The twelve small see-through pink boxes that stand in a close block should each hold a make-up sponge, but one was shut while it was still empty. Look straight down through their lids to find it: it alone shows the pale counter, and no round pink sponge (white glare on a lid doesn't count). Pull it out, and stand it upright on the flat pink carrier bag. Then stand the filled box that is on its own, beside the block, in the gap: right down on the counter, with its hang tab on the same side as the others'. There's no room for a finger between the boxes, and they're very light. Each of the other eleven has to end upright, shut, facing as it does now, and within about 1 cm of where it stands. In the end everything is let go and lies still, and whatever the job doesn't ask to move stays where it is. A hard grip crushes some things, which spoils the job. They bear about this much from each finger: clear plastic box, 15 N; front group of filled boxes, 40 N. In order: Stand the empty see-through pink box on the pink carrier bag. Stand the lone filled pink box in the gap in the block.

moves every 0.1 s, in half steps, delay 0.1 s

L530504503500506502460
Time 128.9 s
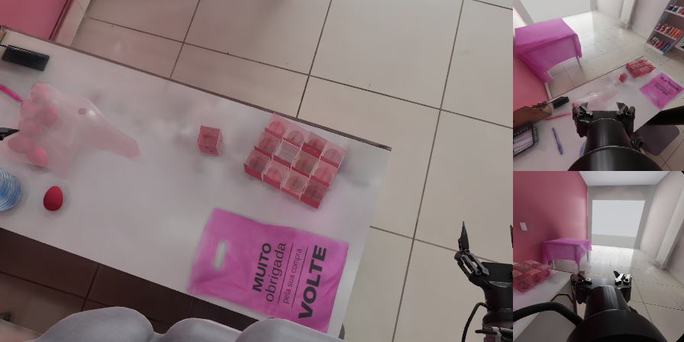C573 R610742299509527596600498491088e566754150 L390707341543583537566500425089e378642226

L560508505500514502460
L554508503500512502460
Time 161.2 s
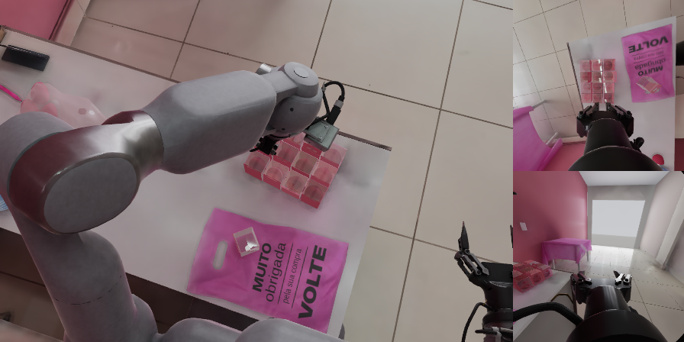C573 R610742299509527596600498491088e566754150 L506743340495599514452509413019e448618288

hold
hold
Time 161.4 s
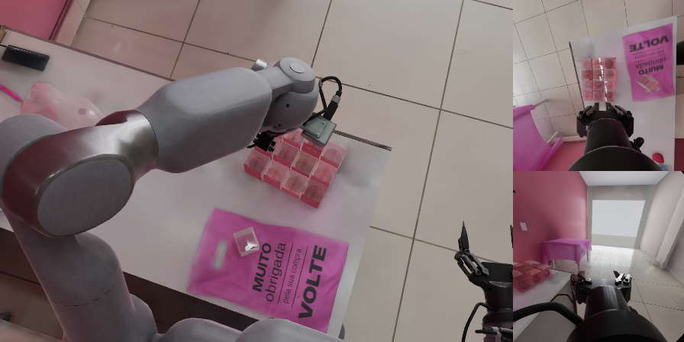C573 R610742299509527596600498491088e566754150 L505742341495599514452510413019e447618287

hold
hold
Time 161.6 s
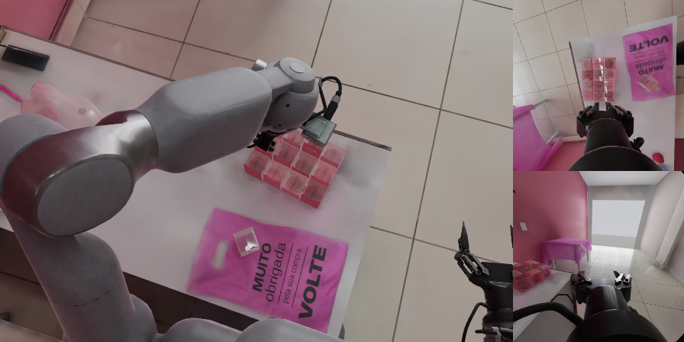C573 R610742299509527596600498491088e566754150 L505742341495599514452510413019e447618287

hold
hold
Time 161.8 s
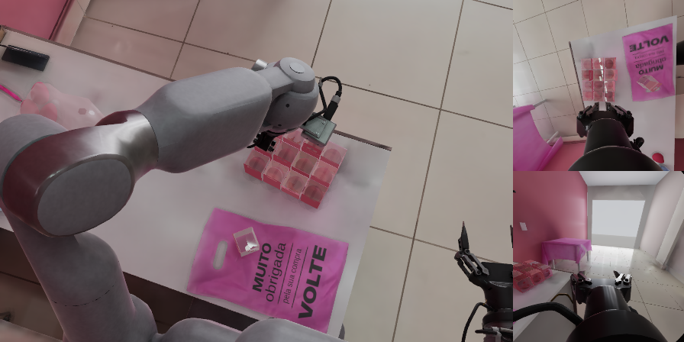C573 R610742299509527596600498491088e566754150 L505742341495599514452510413019e447618287

hold
hold
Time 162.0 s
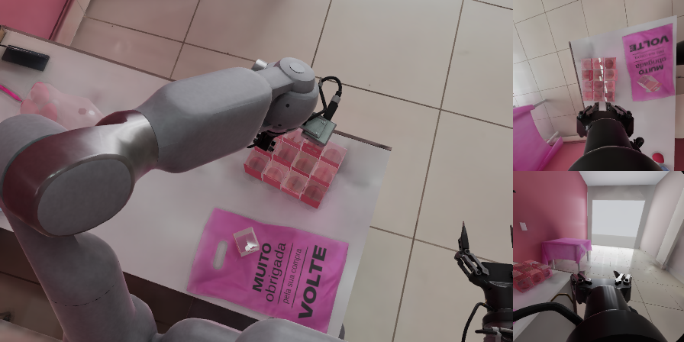C573 R610742299509527596600498491088e566754150 L505742341495599514452510413019e447618287

hold
hold
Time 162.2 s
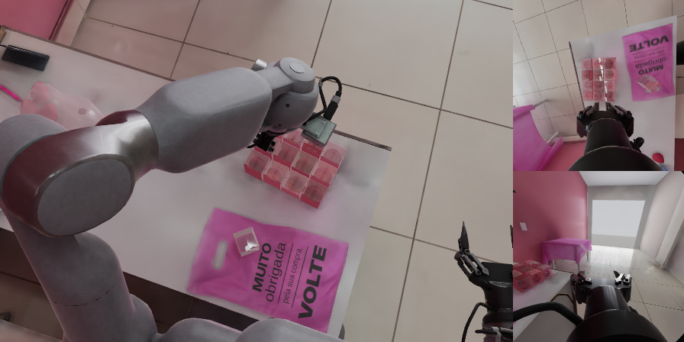C573 R610742299509527596600498491088e566754150 L505742341495599514452510413019e447618287

hold
hold
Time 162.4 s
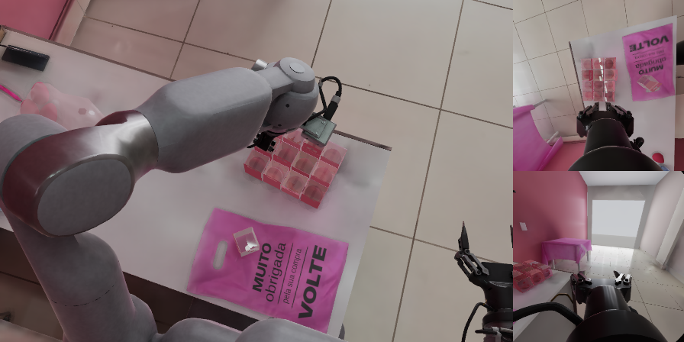C573 R610742299509527596600498491088e566754150 L505742341495599514452510413019e447618287

done
